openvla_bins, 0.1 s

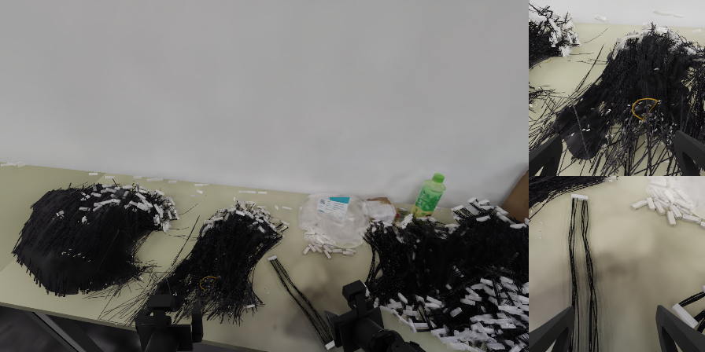R 182 327 635, -29 0 96, 93 -23 28, 64. L -198 298 606, -2 -32 95, 100 1 2, 87. Base. Camera 729, 0 -79 -61

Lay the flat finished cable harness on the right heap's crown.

124 124 129 129 126 126 185 128 128 128 128 128 128 246 128 128 128
